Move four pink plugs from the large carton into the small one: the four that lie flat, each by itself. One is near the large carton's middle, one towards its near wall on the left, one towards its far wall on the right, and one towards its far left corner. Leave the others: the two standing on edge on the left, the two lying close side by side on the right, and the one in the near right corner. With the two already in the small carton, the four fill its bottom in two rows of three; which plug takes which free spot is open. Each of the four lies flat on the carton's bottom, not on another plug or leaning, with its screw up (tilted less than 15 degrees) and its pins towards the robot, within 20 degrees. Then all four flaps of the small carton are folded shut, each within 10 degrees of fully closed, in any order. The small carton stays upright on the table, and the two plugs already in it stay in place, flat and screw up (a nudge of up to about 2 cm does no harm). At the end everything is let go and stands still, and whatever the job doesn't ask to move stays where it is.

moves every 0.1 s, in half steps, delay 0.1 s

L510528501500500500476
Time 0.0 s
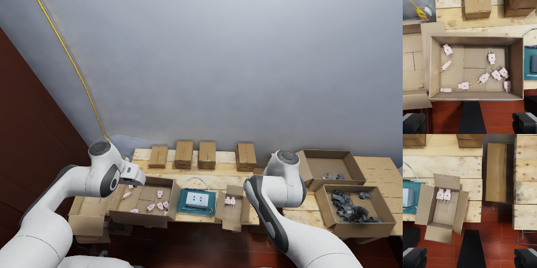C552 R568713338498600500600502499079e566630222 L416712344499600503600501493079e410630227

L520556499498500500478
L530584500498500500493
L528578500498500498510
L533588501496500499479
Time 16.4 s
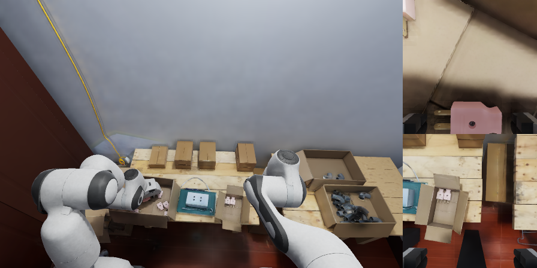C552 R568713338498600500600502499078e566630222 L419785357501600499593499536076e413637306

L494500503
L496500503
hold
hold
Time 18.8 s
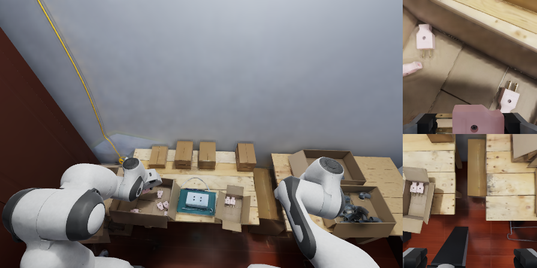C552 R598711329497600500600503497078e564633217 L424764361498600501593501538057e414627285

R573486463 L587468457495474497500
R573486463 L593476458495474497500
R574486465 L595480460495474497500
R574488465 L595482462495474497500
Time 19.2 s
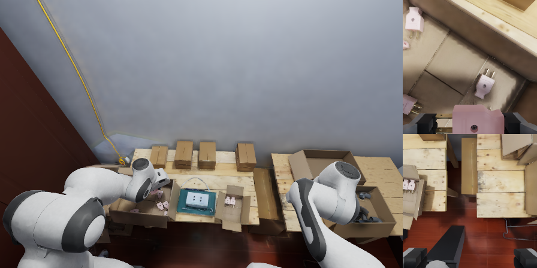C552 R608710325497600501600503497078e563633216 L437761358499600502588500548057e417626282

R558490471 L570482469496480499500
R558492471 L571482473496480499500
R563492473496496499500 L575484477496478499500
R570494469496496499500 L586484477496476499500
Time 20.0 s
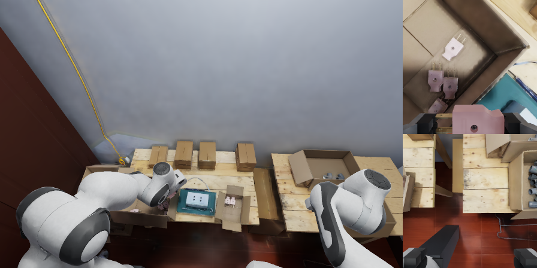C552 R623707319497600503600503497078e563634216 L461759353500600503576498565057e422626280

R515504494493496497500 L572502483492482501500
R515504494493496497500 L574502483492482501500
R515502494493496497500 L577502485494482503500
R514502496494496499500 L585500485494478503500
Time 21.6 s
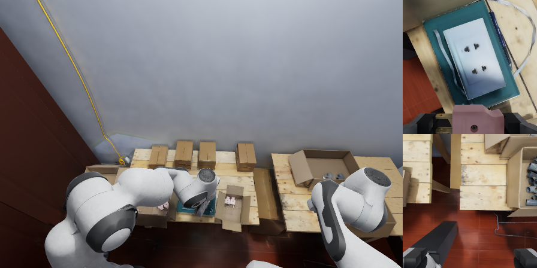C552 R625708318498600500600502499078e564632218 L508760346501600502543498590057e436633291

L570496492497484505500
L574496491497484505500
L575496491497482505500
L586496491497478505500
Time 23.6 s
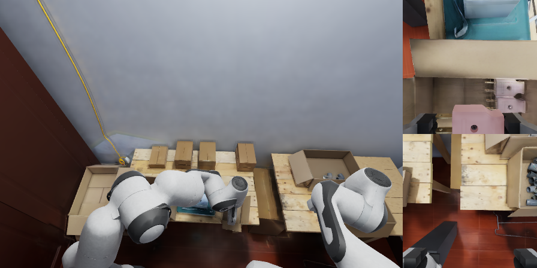C552 R625708318498600500600502499078e564632218 L539770341499600500516500599057e455648300

L508490499
L508488499
L506486499
L506488499
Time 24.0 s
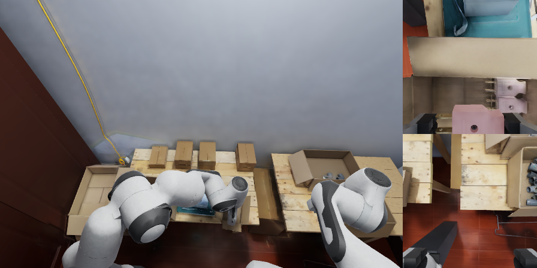C552 R625708318498600500600502499078e564632218 L539771341499600500516500599057e456649300

L504488497
L502490498
L500492498
L498494498
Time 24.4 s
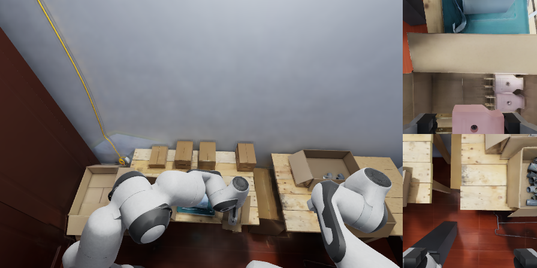C552 R625708318498600500600502499078e564632218 L540770341500600500517500599057e456649300

L496494499
L496494499
L496494499
L496494499
L495496497
L495496497
L495498497
L495498497
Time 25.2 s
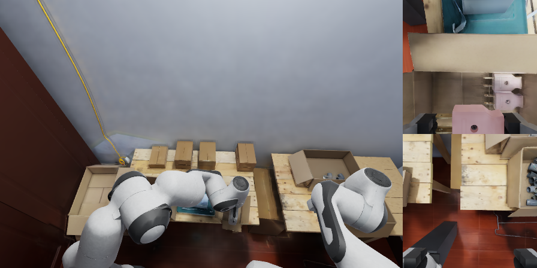C552 R625708318498600500600502499078e564632218 L540770342500600500517500599057e456648300

L495500497
L497500496
L497500496
L497500496
hold
L489518496484502502500
L481534493470502504500
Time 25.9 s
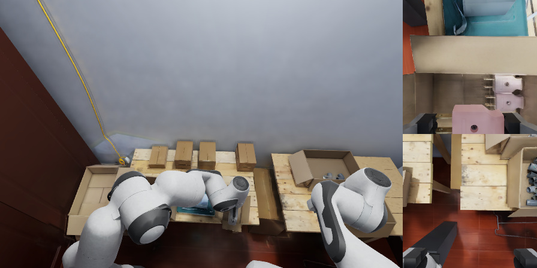C552 R625708318498600500600502499078e564632218 L540770341499600500517500599057e455648300

L485532494472502502500
L490538501478502499500
L497544505485502496500
L500548500487502496500
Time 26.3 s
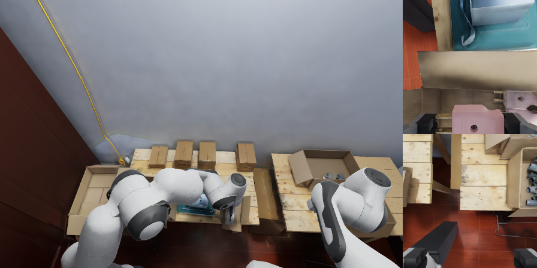C552 R625708318498600500600502499078e564632218 L535772340495599491517510598057e454649302

L502548498489502496500
L504542497491500493500
L506538499493500493500
L507536503495500493500
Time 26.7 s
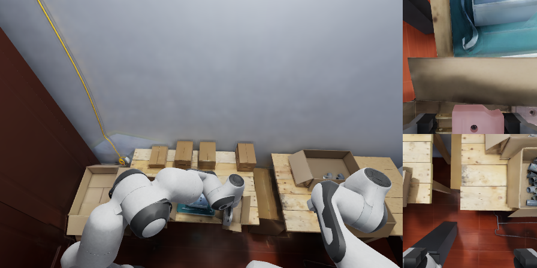C552 R625708318498600500600502499078e564632218 L533776340494599488516513598057e455651304

L508532503497502490500
L509532505497502490500
L507534505497502492500
L507532507497500492500
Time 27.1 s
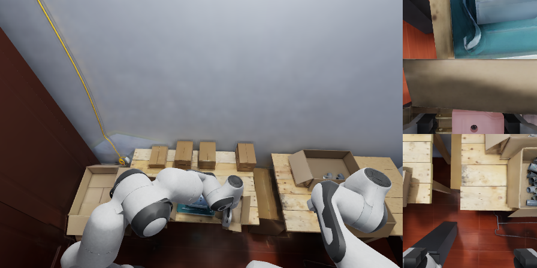C552 R625708318498600500600502499078e564632218 L532778339494599487517513598057e455651304

L509530507497500492500
L509526509497500492500
L509524509497500492500
L510522511497502492500
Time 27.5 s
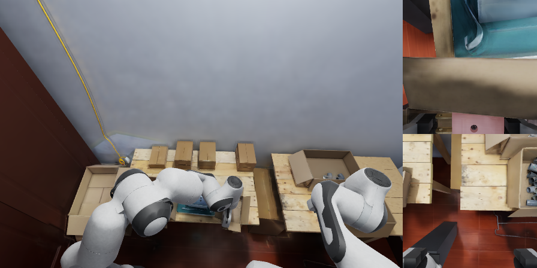C552 R625708318498600500600502499078e564632218 L532780338494599487516514598057e455652305

L512520510497502492500
L509520509497500494500
L509514505
L510506503
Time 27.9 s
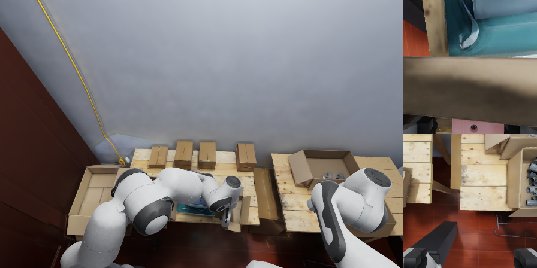C552 R625708318498600500600502499078e564632218 L532782339496599487517514598057e456653306

L510500503
L510494501
L506494499
L502496498
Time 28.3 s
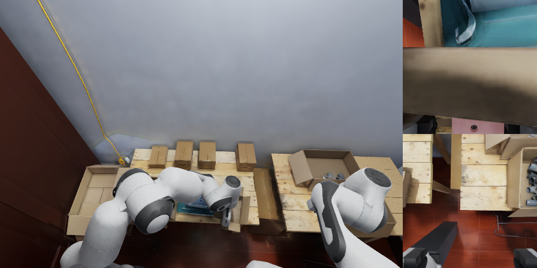C552 R625708318498600500600502499078e564632218 L533782340497599486517514598057e456654307

hold
hold
hold
hold
hold
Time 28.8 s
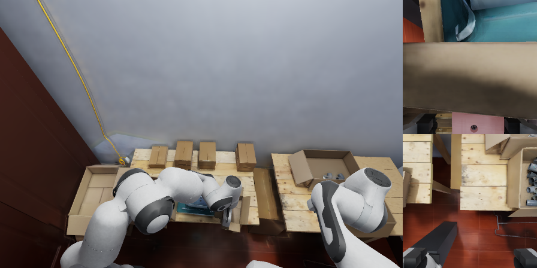C552 R625708318498600500600502499078e564632218 L533782340498599486517514598057e456654306

hold
hold
hold
hold
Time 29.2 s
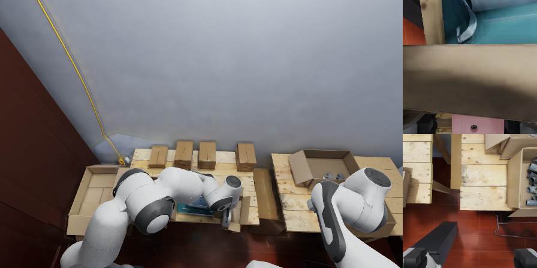C552 R625708318498600500600502499078e564632218 L533782340497599486517514597057e456654306

L500500502500500500514
L500500502500500500506
hold
hold
hold
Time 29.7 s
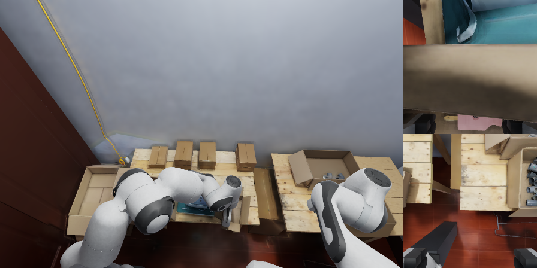C552 R625708318498600500600502499078e564632218 L533782340497599486517514597060e456654306

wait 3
L500476500
L500452500
L500412498
L496376499
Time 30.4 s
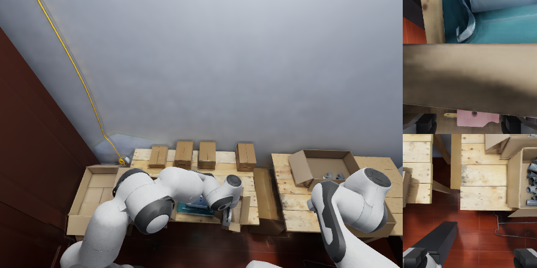C552 R625708318498600500600502499078e564632218 L534780340497599485517515597059e455653306

L465370497504510499496
L435378495506518497500
L404418492508526497486
L381456487508532497494
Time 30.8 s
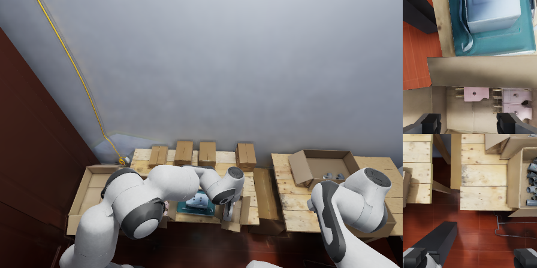C552 R625708318498600500600502499078e564632218 L533764342497599486522514596050e450645301

L372482484508534499495
L403492484508524497507
L409494483509524495491
L409492483509526495491
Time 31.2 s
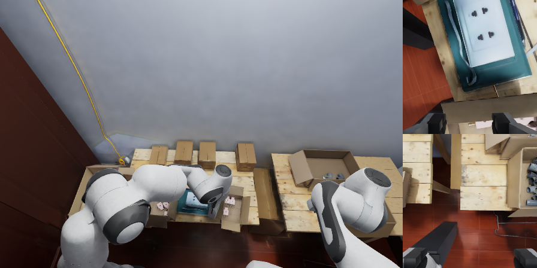C552 R625708318498600500600502499078e564632218 L518761342495599487537513592040e442638297

L397490485511532492494
L411488487509524495508
L407486487511526494490
L403486486511528494490
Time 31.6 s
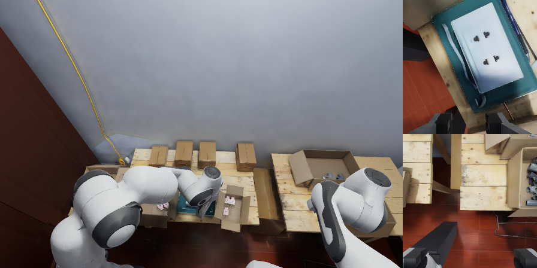C552 R625708318498600500600502499078e564632218 L507762342496599490550511586028e437634293

L395488485511532492494
L413488485511524494509
L407488485511524494491
L405486486511526494491
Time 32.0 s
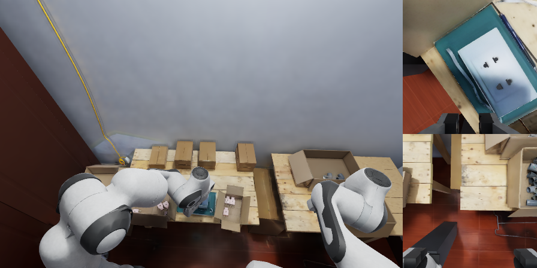C552 R625708318498600500600502499078e564632218 L495762342496600492562508578016e432631289

L397488487513532494500
L413488487511524494509
L407488487511524494495
L403488488511528494495
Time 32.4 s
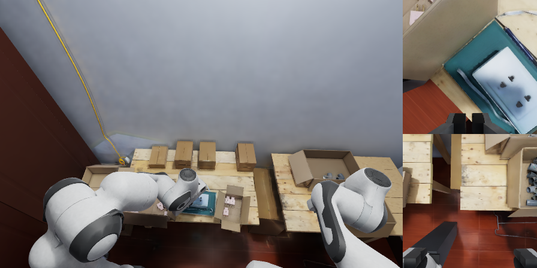C552 R625708318498600500600502499078e564632218 L483762342498600494572505569003e428628284

L393488489512532496500
L409488489512524496500
L407488489510524499500
L405488488510526497500
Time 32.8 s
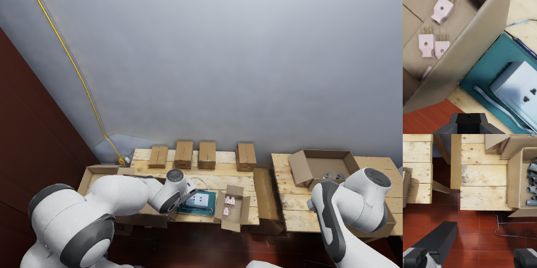C552 R625708318498600500600502499078e564632218 L471762342499600496581503558000e425627280

L395490489510532497500
L411490489510524499500
L407490489508524499500
L407490487508528499500
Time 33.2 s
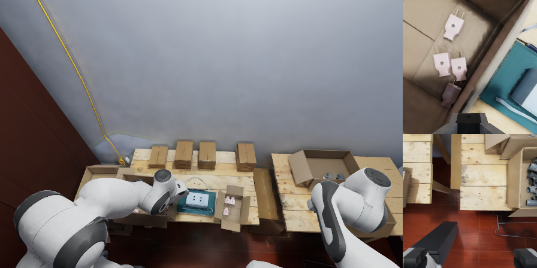C552 R625708318498600500600502499078e564632218 L459762342499600496589502546000e422625276

L399490489508532499500
L415490488508524499500
L413492487508524499500
L411492487510528499500
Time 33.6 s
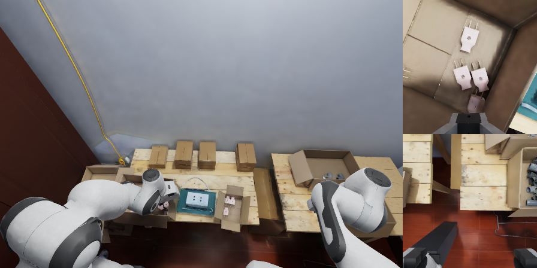C552 R625708318498600500600502499078e564632218 L447762342499600496594502533000e419624273

L401492486510532497500
L417492486508524499500
L413492487508526499500
L413492487508530499500
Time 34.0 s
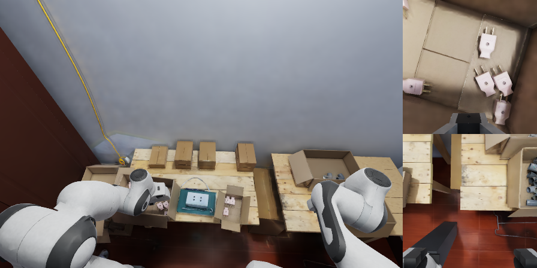C552 R625708318498600500600502499078e564632218 L435762342500600496598501520000e416624271

L403494486508536501500
L423494485508526501500
L423502485508528501500
L429508484508528501500
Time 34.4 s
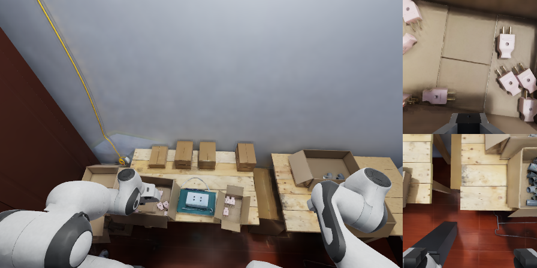C552 R625708318498600500600502499078e564632218 L423762342501600496600499506000e413624271

L429512486508530503500
L445524486508522503500
L466534487507514503500
L482542488507508503500
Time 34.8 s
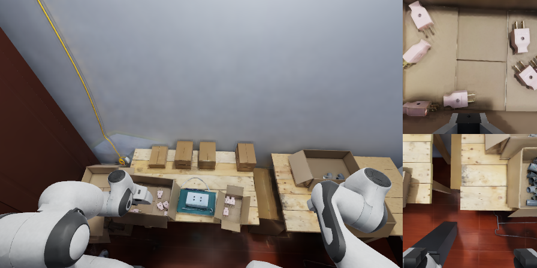C552 R625708318498600500600502499078e564632218 L414763342501600498600499494000e411624271

L490544489505506503500
L491542491
L491538491
L491534493
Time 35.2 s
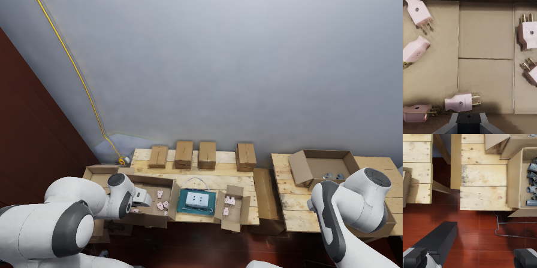C552 R625708318498600500600502499078e564632218 L412768341501600499600499493000e411625276

L491530495
L492528497
L492522497
L494516499
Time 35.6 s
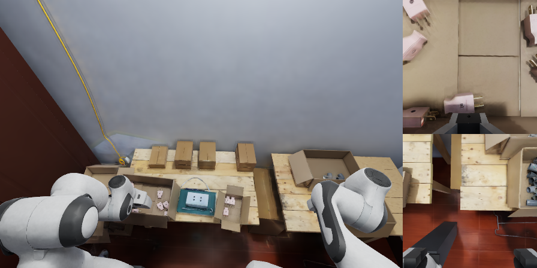C552 R625708318498600500600502499078e564632218 L412771340500600499600500492000e412626281

L494512501
L494508501
L496506503
L496506501
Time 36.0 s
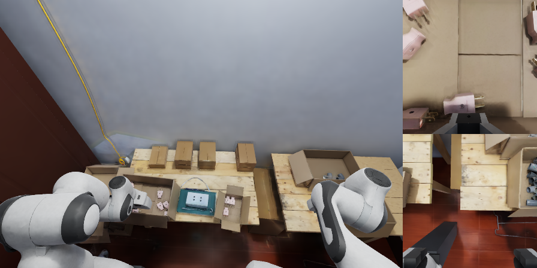C552 R625708318498600500600502499078e564632218 L412772340500600499600500491000e412626282

L496506499
L497506496
L501504496
L503502495
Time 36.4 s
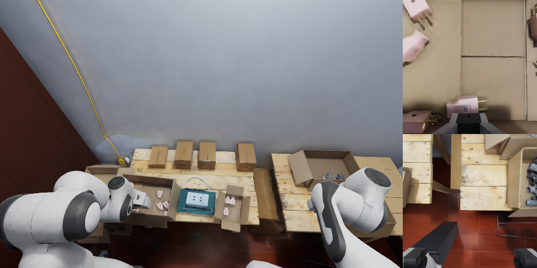C552 R625708318498600500600502499078e564632218 L411773341500600500600500491000e412626284

L506500497
L504498497
L502498498
L499498496
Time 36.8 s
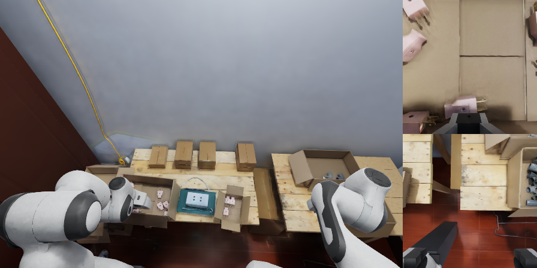C552 R625708318498600500600502499078e564632218 L411773341500600500600500491000e412627284

hold
hold
hold
hold
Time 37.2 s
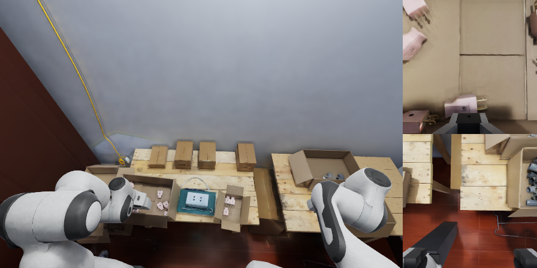C552 R625708318498600500600502499078e564632218 L411774340500600500600500491000e412627284

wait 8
L502510502
L504524501
L504526501
L506536501
L504544501
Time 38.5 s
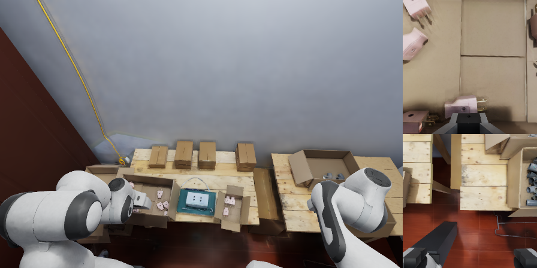C552 R625708318498600500600502499078e564632218 L411774340500600502600500493000e412627285

L504546501
L501546504
L499544506
L499538508
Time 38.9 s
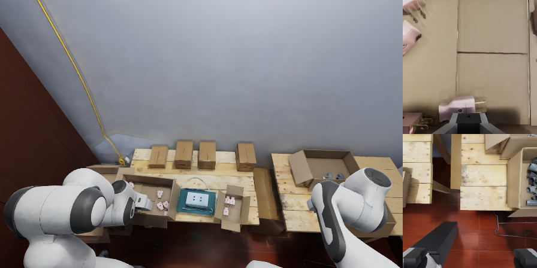C552 R625708318498600500600502499078e564632218 L412777339500600502600500492000e413628289

L499534510
L502532512
L502530514
L502530514
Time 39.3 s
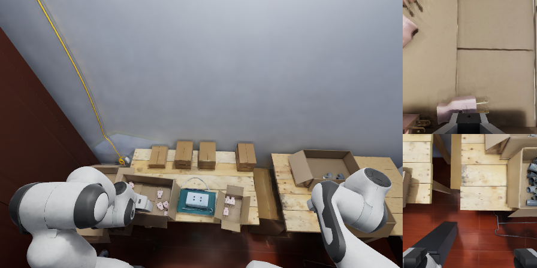C552 R625708318498600500600502499078e564632218 L411779339500600502600500492000e413629292

L502530514
L502530514
L502530512
L502528512
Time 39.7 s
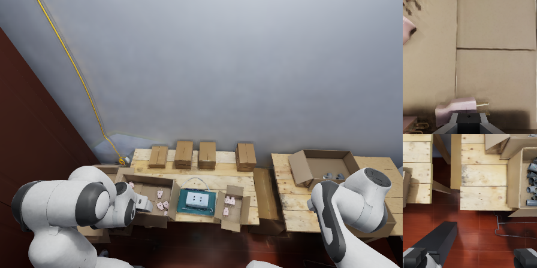C552 R625708318498600500600502499078e564632218 L411780339500600502600501492000e413630293

L502526512
L502524512
L502522514
L502520512
